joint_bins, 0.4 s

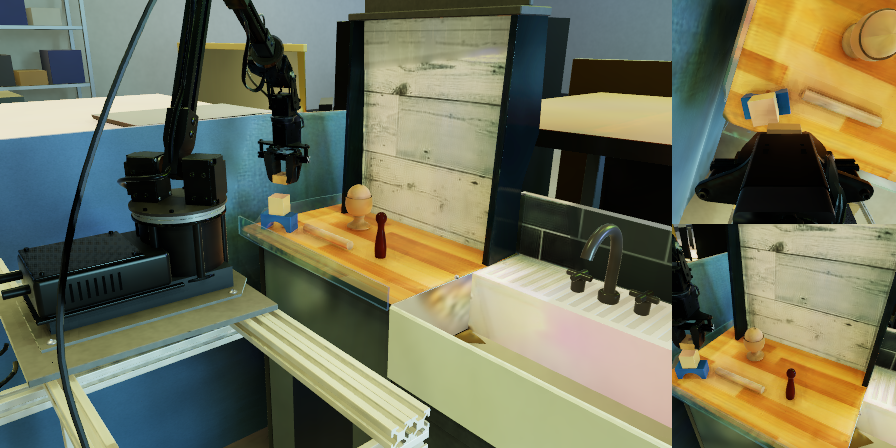R joints 41 28 4 2 57 16, 278 244 105, 1 0 -100, 40 -92 0, 29. Camera -203 -542 324, 57 76 -32, 80 -60 0

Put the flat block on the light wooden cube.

134 138 107 128 140 111 0
